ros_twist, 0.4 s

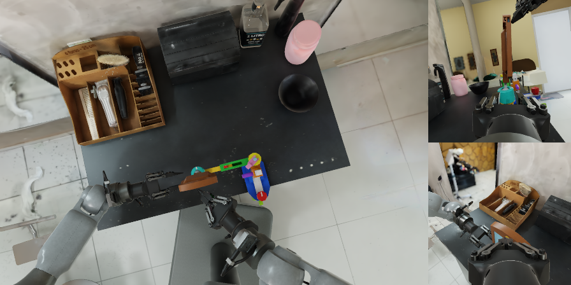R 382 143 299, 43 66 -62, 88 -46 11, 3. L 406 217 123, 38 -92 -1, -91 -37 -17, 37. Camera 421 114 1150, 12 1 -99, 14 -99 1

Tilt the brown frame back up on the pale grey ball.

right_twist: {linear: {x: -0.012, y: -0.007, z: -0.001}, angular: {x: 0.00, y: 0.00, z: 0.00}}
right_gripper: {position: 0.003}
left_twist: {linear: {x: 0.000, y: 0.000, z: 0.000}, angular: {x: 0.00, y: 0.00, z: 0.00}}
left_gripper: {position: 0.037}
